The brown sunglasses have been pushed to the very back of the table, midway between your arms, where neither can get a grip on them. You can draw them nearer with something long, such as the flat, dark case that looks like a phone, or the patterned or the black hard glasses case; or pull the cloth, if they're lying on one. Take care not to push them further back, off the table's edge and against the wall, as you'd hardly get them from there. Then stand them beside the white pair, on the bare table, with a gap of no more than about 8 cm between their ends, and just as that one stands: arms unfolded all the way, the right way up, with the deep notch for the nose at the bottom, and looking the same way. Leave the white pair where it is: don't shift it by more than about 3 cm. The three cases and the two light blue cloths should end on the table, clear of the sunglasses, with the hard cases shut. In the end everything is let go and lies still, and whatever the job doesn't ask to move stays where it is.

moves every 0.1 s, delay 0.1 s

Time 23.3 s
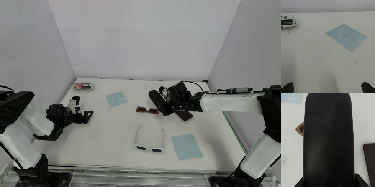C541 R534641383465574558585499553060 L420652386534538586594491467095

R493489519510502507490
R493489519510502507490
R493489518510501507490
R492489517509501507490
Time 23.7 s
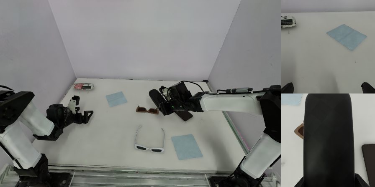C541 R534640384465573559586499552060 L420652386534538586594491467095

R491489514508500506490
R490490512507500505490
R492491509505500504490
R494493507504500503490
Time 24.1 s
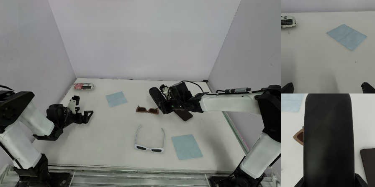C541 R534640387464569563586499551060 L420652386534538586594491467095

R496494504503499502490
R497495502
R498497501
hold
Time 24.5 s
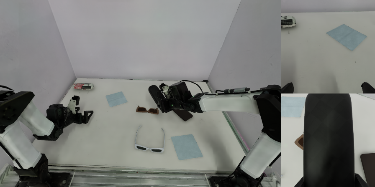C541 R532638388462566565586500550060 L420652386534538586594491467095

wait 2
R508503506498502499490 L515500502499507501500
R517506514496504499490 L531499504499513503500
R519507516495504498490 L536499505499515503500
R522507520494505498490 L543498507499519504495
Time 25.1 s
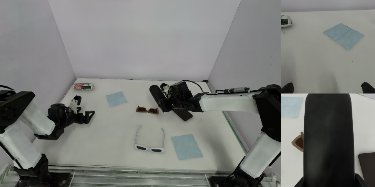C541 R535639390464567565588500548060 L424652387538539584592491462095

R520504520493504498490 L543501506498520505495
R515501517494502499490 L539503504497519505500
R518503518494503498490 L542505502496520505500
R520506517493503498490 L544507501495521506500
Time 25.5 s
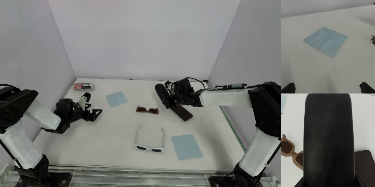C541 R542641397470570565591501541060 L436650389551540576584494447091

R517506514493502498490 L540507501495520505500
R519506516492502498490 L543507501496521506494
R520506516492503498490 L543508500495522506494
R517504515493502498490 L540508499496520505500
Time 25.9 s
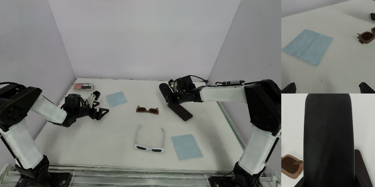C541 R548643402474573563593501537060 L446650391561543567575496435089

R519506515493503498490 L543506499496521505500
R520508515492503497490 L543507498495522506500
R517506513492502498490 L539507498496520505500
R520506515492503498490 L542506498496521505495
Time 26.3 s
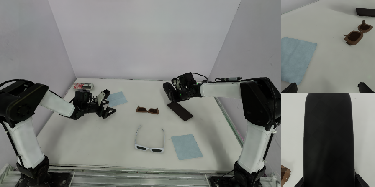C541 R555646410480577560595501531060 L460650393571547553561498420086

R522507515491503498490 L542508495495522506495
R518506513492502498490 L539508495495521505500
R520507514492503498490 L541506495495522505500
R521508512491503498490 L542507494494523506500
